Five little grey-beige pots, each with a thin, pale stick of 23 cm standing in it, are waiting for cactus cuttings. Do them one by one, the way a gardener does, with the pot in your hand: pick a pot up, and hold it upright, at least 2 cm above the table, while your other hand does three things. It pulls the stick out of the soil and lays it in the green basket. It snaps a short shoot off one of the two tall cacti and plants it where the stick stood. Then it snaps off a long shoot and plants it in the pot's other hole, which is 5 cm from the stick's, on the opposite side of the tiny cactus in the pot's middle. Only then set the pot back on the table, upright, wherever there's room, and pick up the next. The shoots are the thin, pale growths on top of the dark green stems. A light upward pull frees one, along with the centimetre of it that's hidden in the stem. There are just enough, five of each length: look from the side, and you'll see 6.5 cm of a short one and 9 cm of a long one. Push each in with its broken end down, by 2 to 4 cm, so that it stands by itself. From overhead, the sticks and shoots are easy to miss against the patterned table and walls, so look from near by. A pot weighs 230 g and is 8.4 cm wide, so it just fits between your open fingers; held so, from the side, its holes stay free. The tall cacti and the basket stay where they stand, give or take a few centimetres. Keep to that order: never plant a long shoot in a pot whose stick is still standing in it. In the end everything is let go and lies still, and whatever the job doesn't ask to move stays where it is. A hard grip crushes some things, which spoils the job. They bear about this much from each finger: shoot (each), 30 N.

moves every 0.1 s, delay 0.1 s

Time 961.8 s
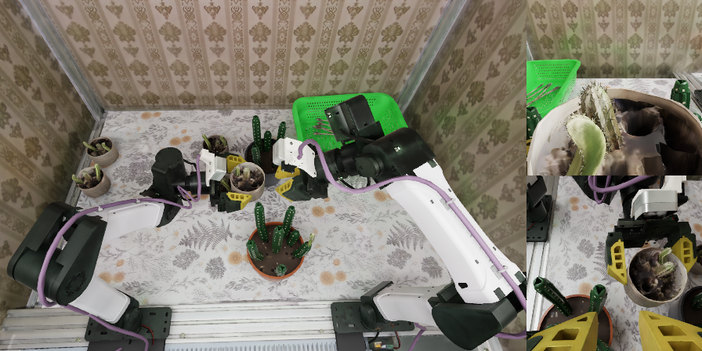C557 R511629327423563508502489599025 L496654345599505509509500400083

R523509472505503499508
R520508474505502500500
R513506484503502500500
R511509489503501499507
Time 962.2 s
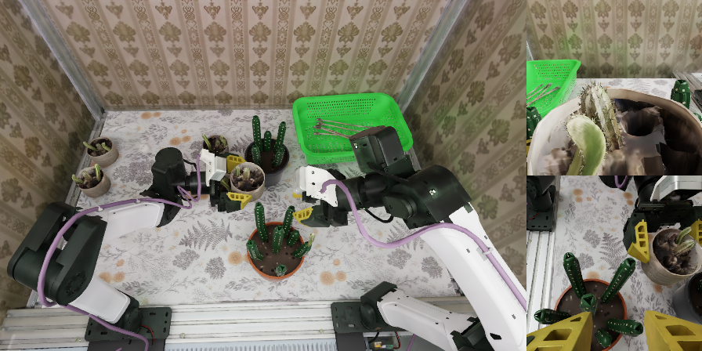C557 R519630316423562514504482598033 L496654345599505509509500400083

R509513492502501498507
R510515492
R509511493502501499500
R507508496502500499500
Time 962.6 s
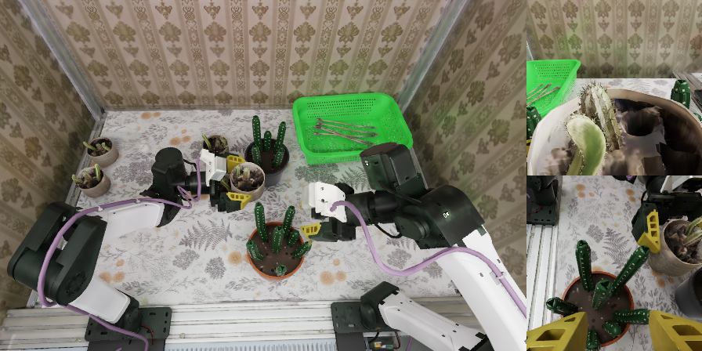C557 R522633312423562516504480598039 L496654345599505509509500400083

R506508497502500499500
R506508499
R506508498
R506507498501501499500
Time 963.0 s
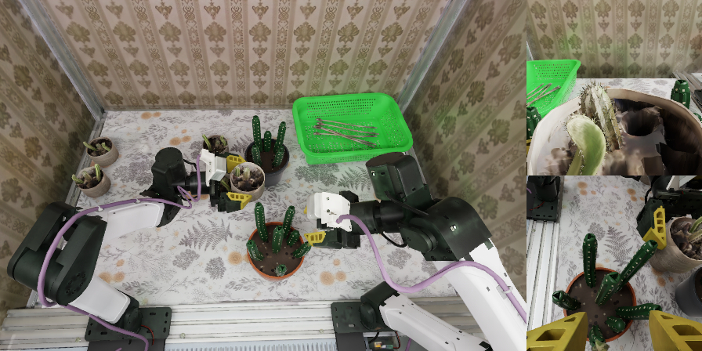C557 R524634309423561517503477597039 L496654345599505509509500400083

R505507498
R504506500
R502505503
R501505504
